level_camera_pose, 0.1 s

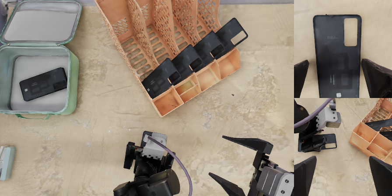R 158 482 -77, -90 25 37, 35 -10 93, 88. L -8 692 -101, 13 82 56, 98 -1 -20, 88. Camera 713, -2 99 13, 100 2 0
R540620231410525537535490593088 L498673225513582556598499480088

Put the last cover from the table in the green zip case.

L498674225512582556598499481088
